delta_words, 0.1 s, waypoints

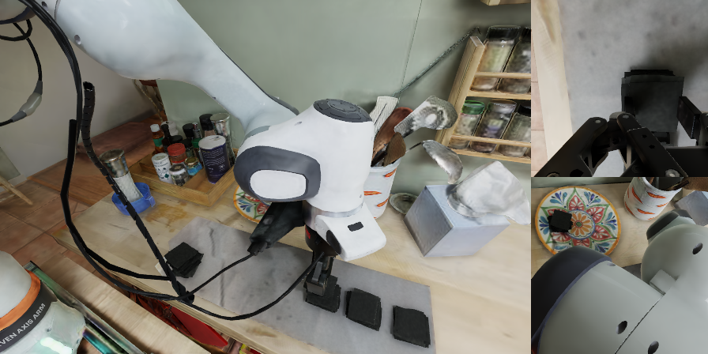R 75 464 292, -3 100 -2, 42 3 91, 45. Camera 524, -4 58 81, 100 7 0

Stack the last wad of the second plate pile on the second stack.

R right 8 down 17 away 1 tipaway 1 tipright 2 close 12
